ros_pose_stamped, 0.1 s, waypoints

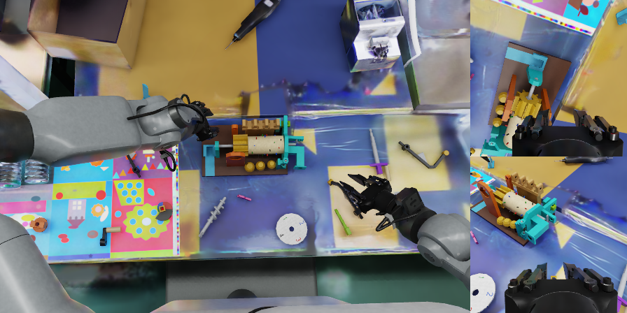R 341 -265 129, 54 38 -75, 60 -80 3, 28. L 496 67 156, 30 -31 -90, 91 37 18, 40. Camera 136 23 1135, 26 -1 -96, -3 -100 0
right_pose: {position: {x: 0.3409, y: -0.2652, z: 0.1294}, orientation: {x: -0.886, y: -0.302, z: -0.338, w: 0.097}}
right_gripper: {position: 0.0283}
left_pose: {position: {x: 0.4961, y: 0.0665, z: 0.1559}, orientation: {x: 0.559, y: 0.800, z: -0.040, w: 0.217}}
left_gripper: {position: 0.0400}

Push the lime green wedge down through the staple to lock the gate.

right_pose: {position: {x: 0.2967, y: -0.2777, z: 0.1150}, orientation: {x: -0.898, y: -0.262, z: -0.341, w: 0.095}}
right_gripper: {position: 0.0290}
left_pose: {position: {x: 0.5137, y: 0.1087, z: 0.1538}, orientation: {x: 0.518, y: 0.826, z: -0.043, w: 0.216}}
left_gripper: {position: 0.0392}
